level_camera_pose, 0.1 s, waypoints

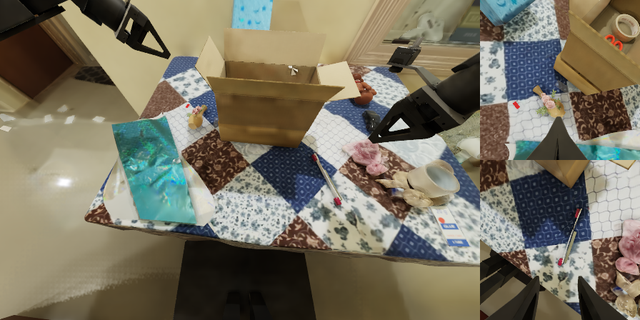R 276 230 189, -27 96 7, 85 21 48, 38. L -183 195 411, 58 79 20, 52 -17 -84, 0. Base. Camera 435, 0 87 50, 100 -1 0
R569558297473596507585521548038 L454549353558579520552483416000 B500500500

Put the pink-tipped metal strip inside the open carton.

R569568295471595509587523543040 L454549353558579520552482417000
